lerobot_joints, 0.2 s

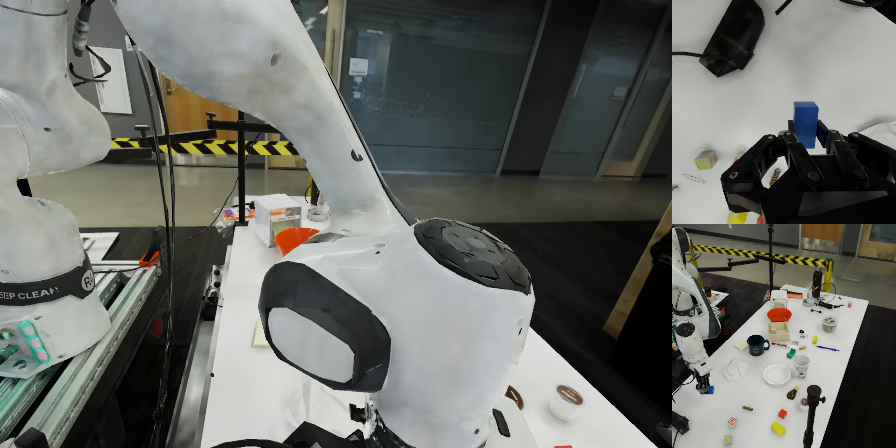R joints -36 28 -1 -119 2 148 -68, 470 -351 104, 0 0 -100, -51 86 0, 30. Camera 355 -509 531, 18 90 -40, 98 -16 9
{"j1.pos": -36.1, "j2.pos": 28.2, "j3.pos": -0.5, "j4.pos": -118.7, "j5.pos": 2.0, "j6.pos": 147.7, "j7.pos": -68.0, "grip.pos": 36}

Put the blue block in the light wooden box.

{"j1.pos": -35.2, "j2.pos": 26.7, "j3.pos": -0.4, "j4.pos": -120.1, "j5.pos": 2.0, "j6.pos": 147.4, "j7.pos": -67.0, "grip.pos": 0}
